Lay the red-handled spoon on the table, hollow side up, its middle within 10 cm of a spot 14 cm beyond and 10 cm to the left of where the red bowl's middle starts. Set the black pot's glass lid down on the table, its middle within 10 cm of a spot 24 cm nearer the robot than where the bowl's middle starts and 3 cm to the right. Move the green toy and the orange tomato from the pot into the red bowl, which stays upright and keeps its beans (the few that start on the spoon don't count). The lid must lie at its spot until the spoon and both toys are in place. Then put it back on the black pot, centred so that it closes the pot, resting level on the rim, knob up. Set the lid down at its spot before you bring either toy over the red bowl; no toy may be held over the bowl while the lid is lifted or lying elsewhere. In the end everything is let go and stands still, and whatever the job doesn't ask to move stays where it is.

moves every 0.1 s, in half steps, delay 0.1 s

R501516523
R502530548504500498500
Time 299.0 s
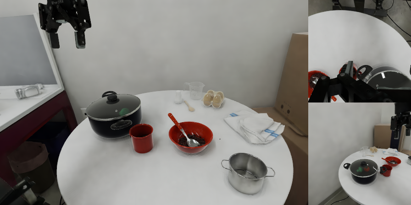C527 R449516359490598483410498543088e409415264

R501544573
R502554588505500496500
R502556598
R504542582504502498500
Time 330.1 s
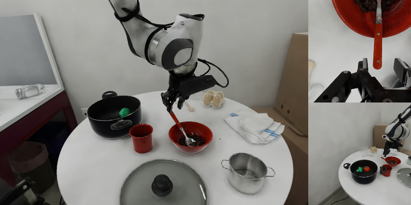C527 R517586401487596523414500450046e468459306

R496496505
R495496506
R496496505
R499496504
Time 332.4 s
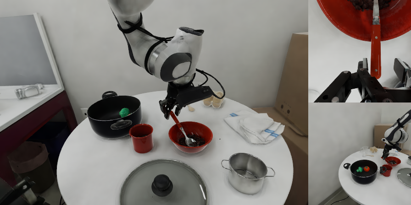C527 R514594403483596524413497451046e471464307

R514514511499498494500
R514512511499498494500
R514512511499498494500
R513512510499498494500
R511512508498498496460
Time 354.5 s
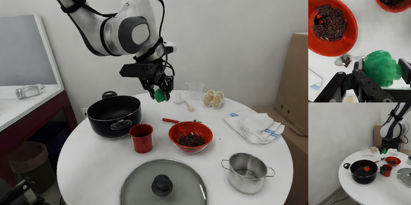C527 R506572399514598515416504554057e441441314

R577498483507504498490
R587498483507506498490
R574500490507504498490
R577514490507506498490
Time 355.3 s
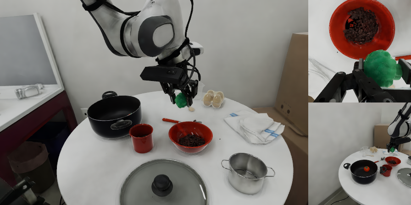C527 R524574386515598514421504561057e449442311

R559574511505506496490
R558590516508508496490
R551578518508506496490
R546586522508508496490
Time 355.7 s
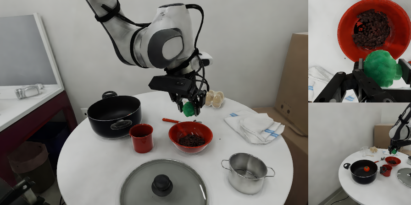C527 R530582383515598512423504564057e453447312

R540590527506508495490
R533592532506508495490
R531582533506508495490
R531574533508508493490
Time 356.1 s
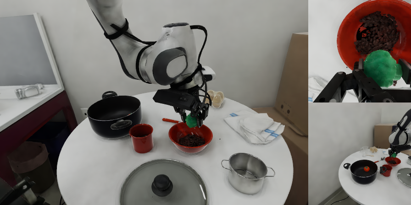C527 R532593382515598512425504566057e457455316

R529564531509506494490
R527556530509506494490
R526550529506506495490
R524538528506506495490
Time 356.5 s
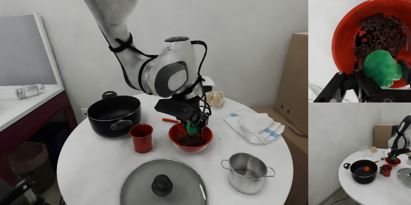C527 R533601382516598512427504568057e459461318

R523534527506504495490
R523530527506504495490
R521532525506504495490
R521534525506504495490
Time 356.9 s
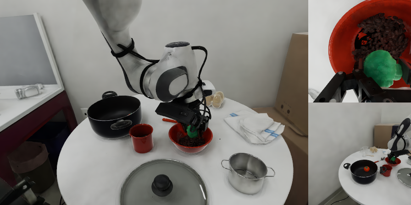C527 R533604383516598511427504568057e460464319

R519530524506502495490
R518526523508502493490
R515520521508502493490
R515516521506502495490
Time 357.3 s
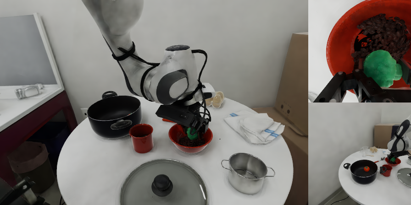C527 R533606383516598511427504568057e460465320

R513514520506502495490
R513514520508502496515
R513514520506502495515
R513514520506502495515
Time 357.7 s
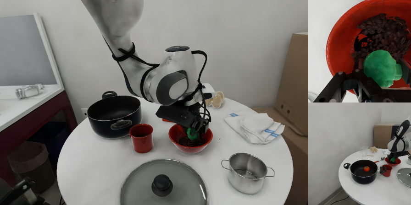C527 R533606383516598512427504568063e460466320

R513514520506502495509
R511514518505502496500
R508512513
R507512508
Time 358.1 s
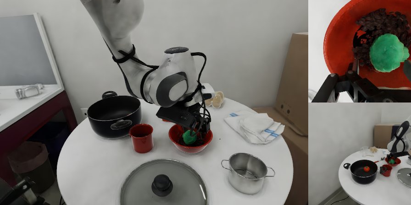C527 R534607385518597514428504569072e461467320

R504508501
R503502500
R503496500
R503492500
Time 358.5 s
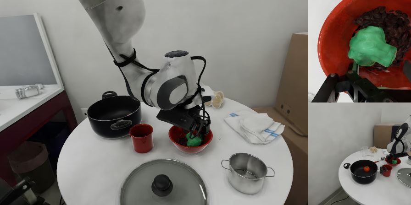C527 R535609386519597514428504569072e461469321

R501492498
R500494497
R497494498
R497494498
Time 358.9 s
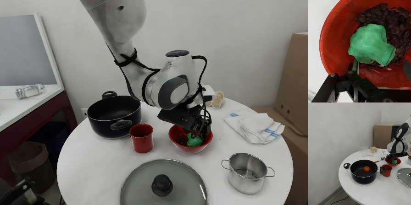C527 R535609386519597514428504569072e461469321

R496494499
R497494498
R495496496
R495496496
R496498495
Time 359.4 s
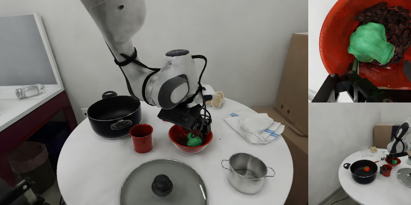C527 R535608386519597515428504569072e462469321

R495500494
R495500494
R495500494
R495500496
R497498498
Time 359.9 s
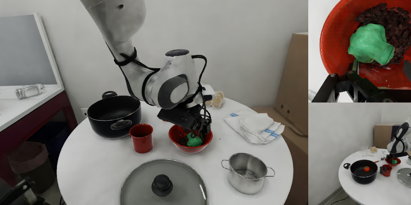C527 R535608386519597514428504569072e461468321

hold
hold
hold
hold
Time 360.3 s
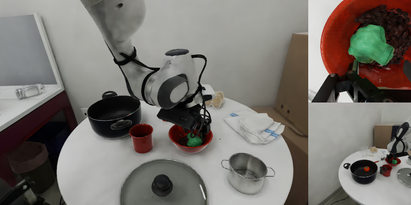C527 R535608385519597514428504569072e461467320

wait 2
R500476500
R502450501
R499406502501508498500
R496372499503514500500
R476356505501520498500
R454352511501522498500
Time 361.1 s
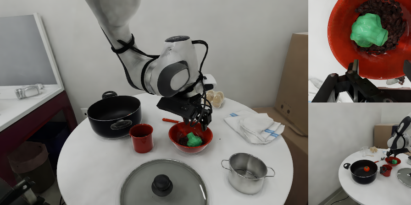C527 R536596387519597515431503572072e458460319

R430384520500522497500
R413418527502520497500
R409448529501518496500
R410474528501518496500
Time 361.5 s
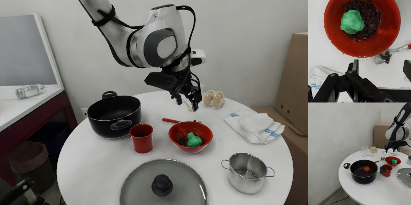C527 R525577392521597514439502579072e446447318

R415488531501516496500
R417494535501514496500
R447494525501510496500
R449494529502510494500
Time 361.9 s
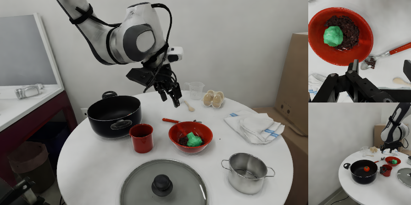C527 R513577396522597512445502583072e438444320

R447492531502510494500
R434492538502512494500
R448494534504508495500
R443494537504508495500
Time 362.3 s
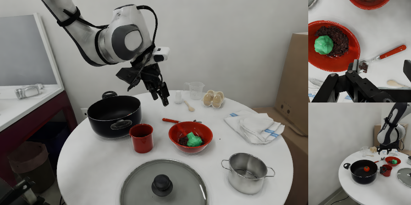C527 R503576401524596511449503586072e432444322

R441494536504510495500
R435492541502512494500
R449492535502508494500
R443494537502508494500
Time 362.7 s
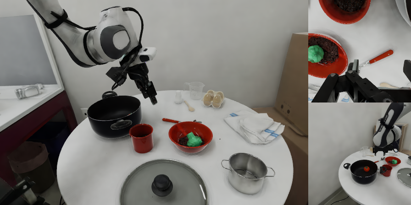C527 R493576406525596511454502589072e425443324

R441496539502510494500
R433498543502512494500
R451498536501508496500
R447502541502508494500
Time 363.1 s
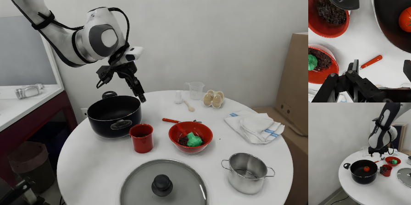C527 R482575410526596511459501591072e418443325

R447504545502510494500
R439504552500512493500
R454504548500508493500
R456520557502510491500
